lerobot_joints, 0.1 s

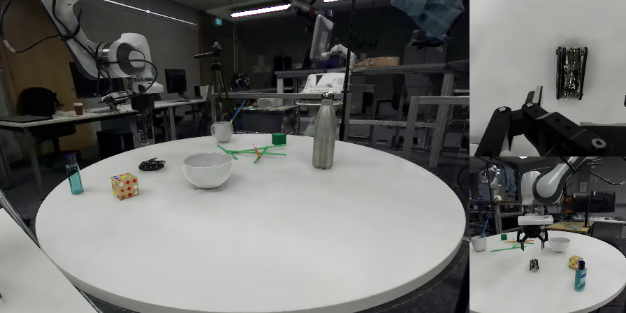R joints 11 24 10 -116 -5 140 69, 564 214 100, 0 0 -100, 70 71 0, 87. Camera 65 -584 300, 74 61 -28, 63 -78 -3
{"j1.pos": 11.3, "j2.pos": 23.5, "j3.pos": 10.0, "j4.pos": -116.3, "j5.pos": -5.4, "j6.pos": 140.1, "j7.pos": 69.4, "grip.pos": 100}

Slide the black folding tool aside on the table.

{"j1.pos": 11.5, "j2.pos": 23.9, "j3.pos": 9.7, "j4.pos": -116.2, "j5.pos": -5.4, "j6.pos": 140.2, "j7.pos": 69.5, "grip.pos": 100}
